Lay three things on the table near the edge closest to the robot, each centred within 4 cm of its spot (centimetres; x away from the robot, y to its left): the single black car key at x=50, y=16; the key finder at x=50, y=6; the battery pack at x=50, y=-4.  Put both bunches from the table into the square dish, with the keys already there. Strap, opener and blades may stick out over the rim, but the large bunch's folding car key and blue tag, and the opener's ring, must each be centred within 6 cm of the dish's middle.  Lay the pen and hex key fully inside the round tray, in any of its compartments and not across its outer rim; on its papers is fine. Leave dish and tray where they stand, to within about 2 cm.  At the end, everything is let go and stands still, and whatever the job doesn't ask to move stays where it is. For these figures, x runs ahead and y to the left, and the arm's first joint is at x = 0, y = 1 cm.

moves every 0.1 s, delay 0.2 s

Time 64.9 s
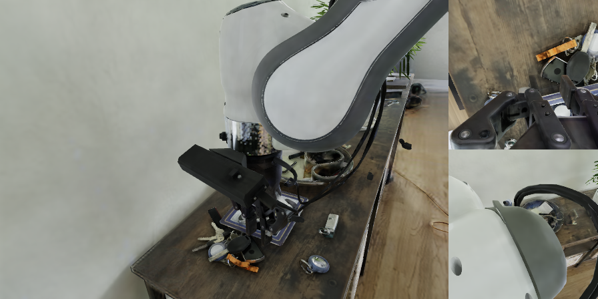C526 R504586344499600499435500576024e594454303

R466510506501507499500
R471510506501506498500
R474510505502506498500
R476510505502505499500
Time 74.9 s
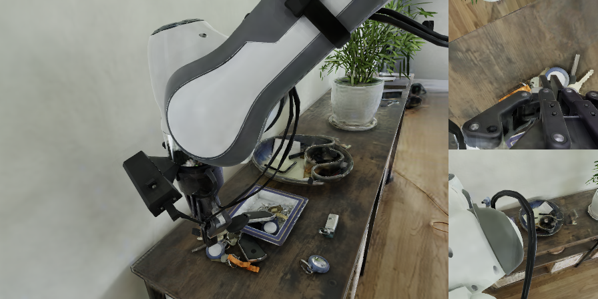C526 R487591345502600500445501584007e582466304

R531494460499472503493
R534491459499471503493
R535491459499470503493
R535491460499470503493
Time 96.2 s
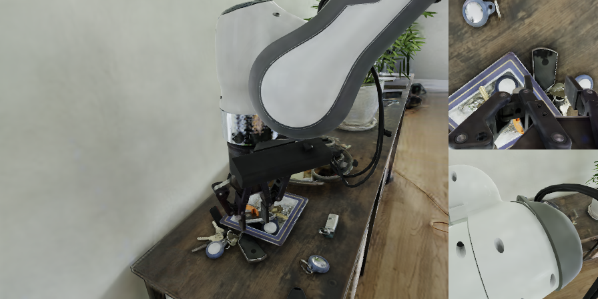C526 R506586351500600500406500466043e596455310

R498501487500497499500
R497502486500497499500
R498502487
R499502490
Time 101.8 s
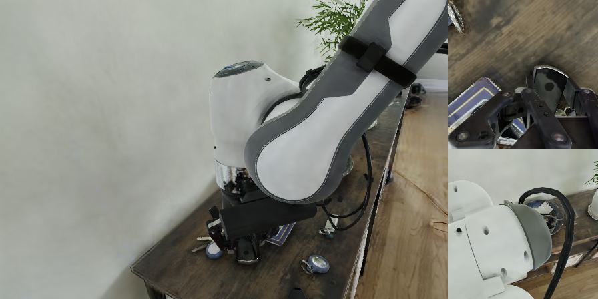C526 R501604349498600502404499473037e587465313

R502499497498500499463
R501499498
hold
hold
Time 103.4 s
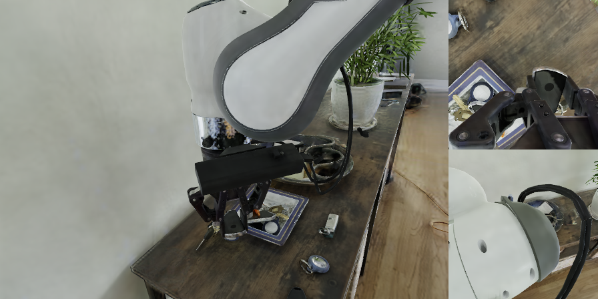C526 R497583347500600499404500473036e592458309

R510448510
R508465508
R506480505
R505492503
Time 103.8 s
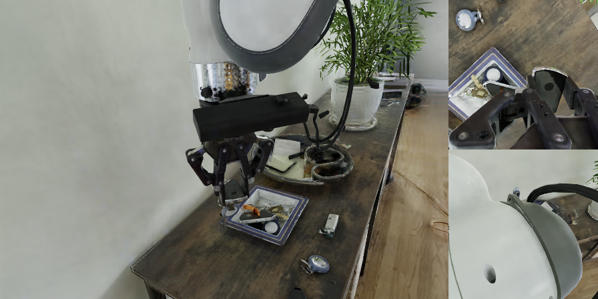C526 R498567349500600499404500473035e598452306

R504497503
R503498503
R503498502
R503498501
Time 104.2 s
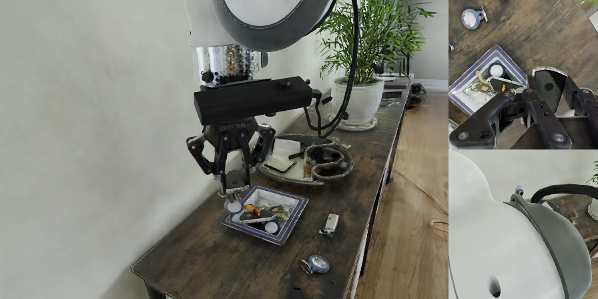C526 R499564350500600499404500473035e600451306

R502498500
R502498499
R502498499
hold
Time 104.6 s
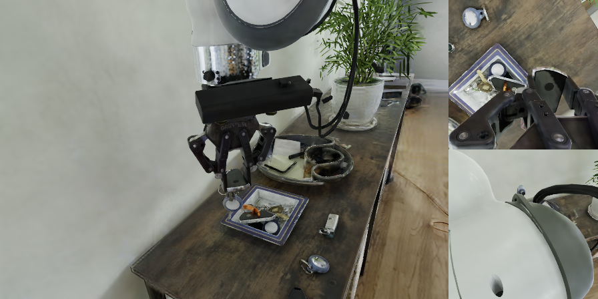C526 R499564350500600499404500474035e600451306

hold
hold
hold
R499501501
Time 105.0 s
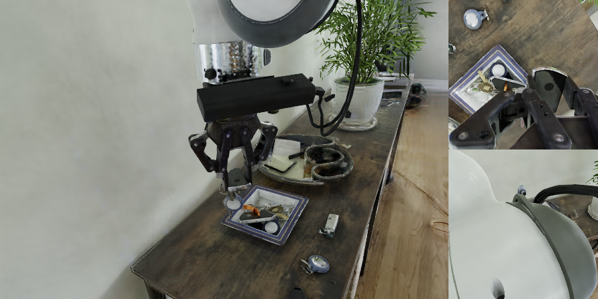C526 R500563350500600499404500474035e600451306

R498501501
R498501501
R508501511501497500490
R518500520501494500490
R528500529501492500490
R534499534501491501490
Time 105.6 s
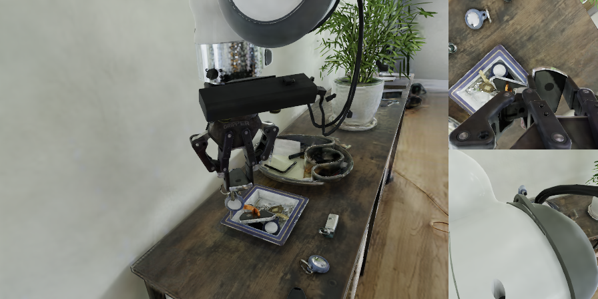C526 R501564350501600499404500472035e601450306

R530498529501492501490
R530498528501491501490
R531498528501490501490
R526498524501491501490
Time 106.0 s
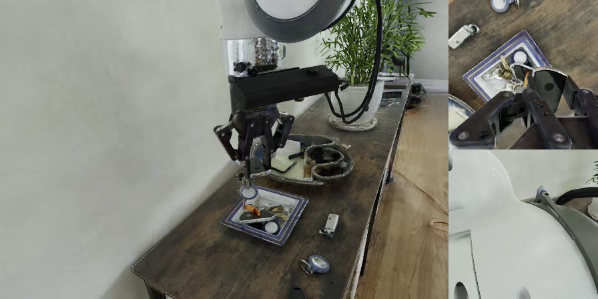C526 R510564360501600499407501464035e605449308

R526504525500492501490
R526511524500493501490
R519521519500495501490
R512529513500497502490
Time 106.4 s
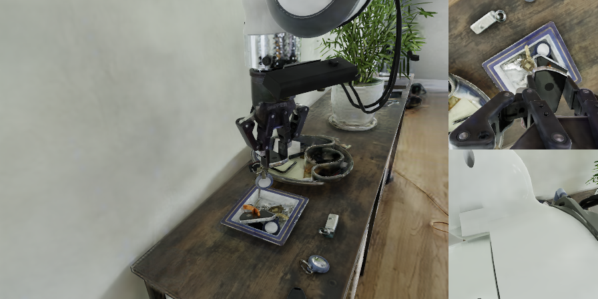C526 R519564368501600500410501456035e608447309

R504534507
R499538504
R496540504
R496540505
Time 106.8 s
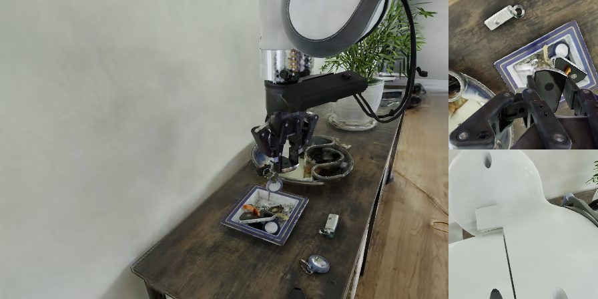C526 R524572371501600500412501453035e608448311

R495537506
R496533506
R496531506
R496528506
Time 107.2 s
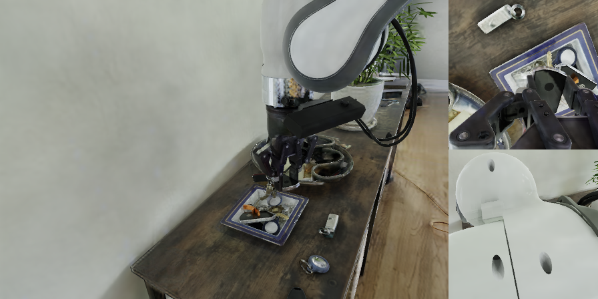C526 R524581371500600500412500452035e605451313

R496522505
R497520505
R497518505
R496517505
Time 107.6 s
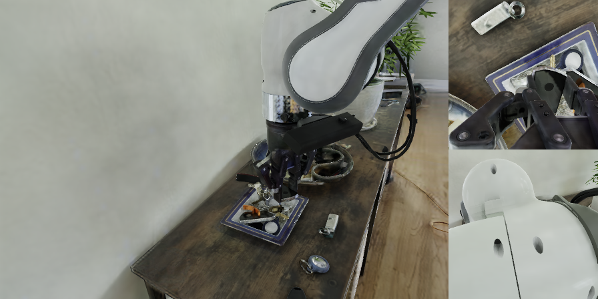C526 R524588371500600499412500453035e602453316

R496516505
R496516505
R497516505
R496516506
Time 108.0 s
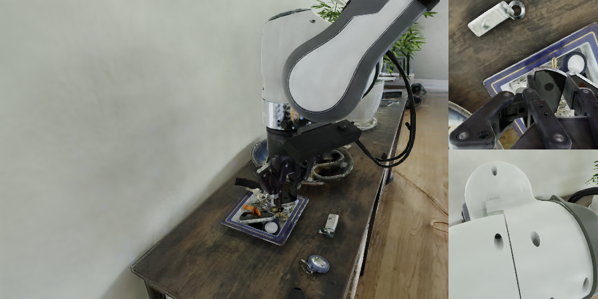C526 R524591371500600499412500453035e601455317

R496514506
R496511506501500500514
R496509506501500500512
R496507506501500500512
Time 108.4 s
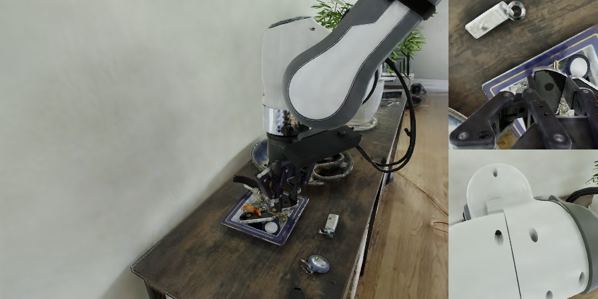C526 R524593371500600499412500453035e600456317

R496507506501500500506
R496507506
R496506506
R496505504
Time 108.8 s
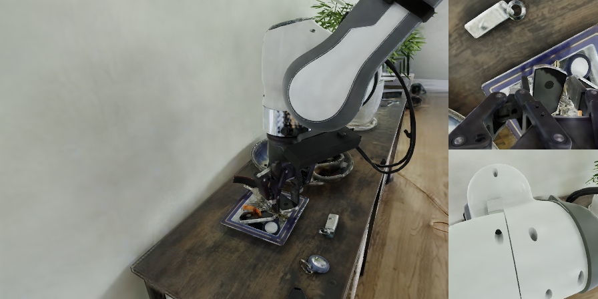C526 R524594371500600499412499453047e600456318

R496503503
R497501501
hold
hold
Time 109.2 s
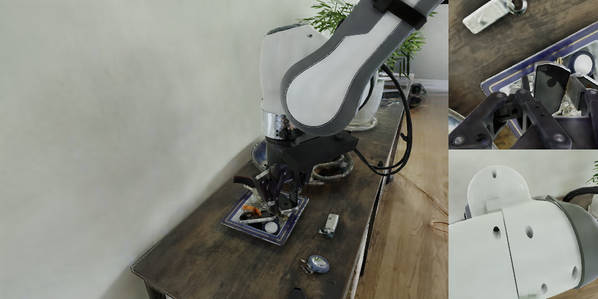C526 R523595373500600500412500453047e599457318

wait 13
R501486499
R501473499
R500457498
R498445497
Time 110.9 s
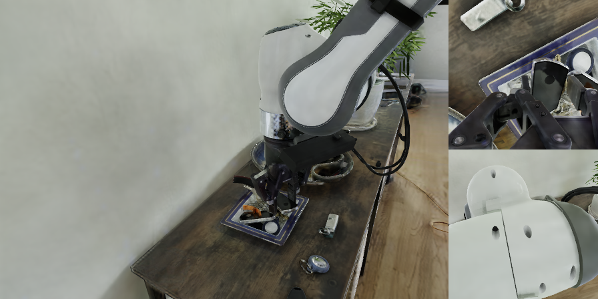C526 R523594373500600500412500453047e600456317

R494436494500505500527
R489431491499509500527
R486438489499511499539
R485447489500511499530
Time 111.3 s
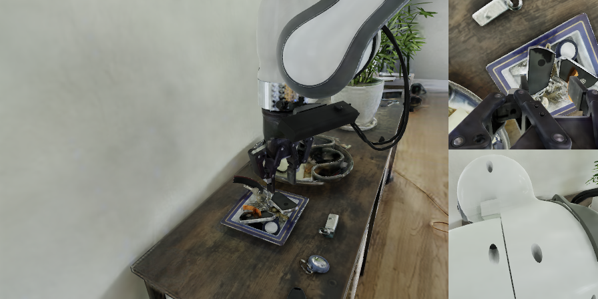C526 R522580373499600500411499454054e604452314

R489467493500509499521
R494485496500506499512
R498497499500504499500
R499502501499503498500
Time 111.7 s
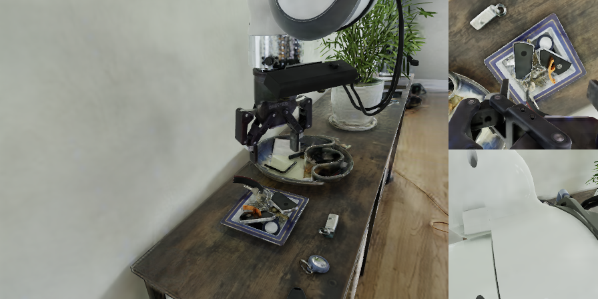C526 R518564370499600500408499461087e608447309

R499502501499503498500
R499502501500503499500
R497502502
R497502503
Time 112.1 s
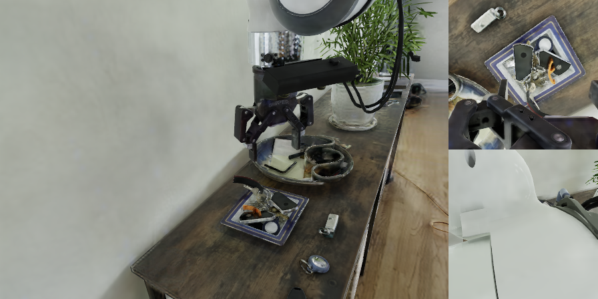C526 R518563369500600500407499463088e608447308

R497501502
R498501502
hold
hold
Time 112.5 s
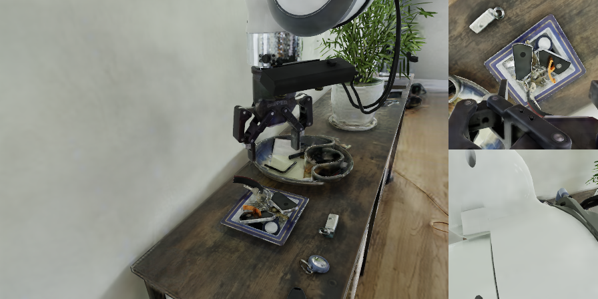C526 R518563370500600500407499464088e608448309

hold
hold
hold
hold
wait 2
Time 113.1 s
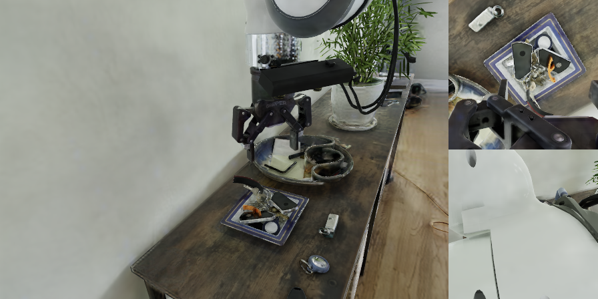C526 R517564370500600500407500464088e607448309

hold
hold
hold
hold
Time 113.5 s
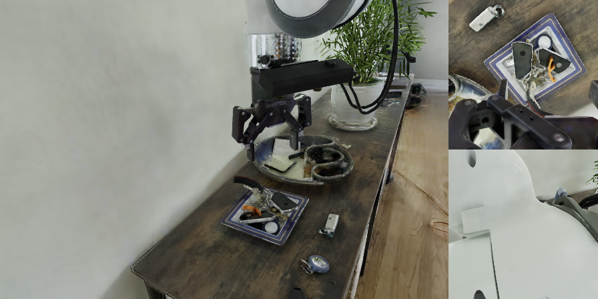C526 R517564370500600500407500464088e607448309

hold
hold
hold
hold
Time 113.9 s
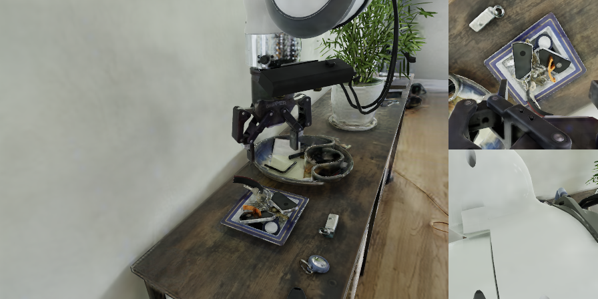C526 R517564370500600500407500464088e607448309

done
